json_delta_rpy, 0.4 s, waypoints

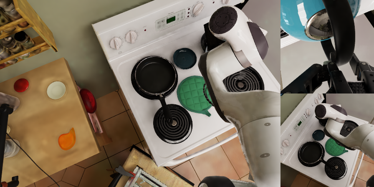R 792 162 209, 64 -36 -68, 70 64 32, 29. Camera 217 317 791, 22 14 -97, 52 -85 0

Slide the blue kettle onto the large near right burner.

{"arm": {"position": {"x": -47.6, "y": -72.5, "z": 24.3}, "rotation": {"roll": 3.0, "pitch": -0.7, "yaw": 0.1}, "grip": 0.00}}
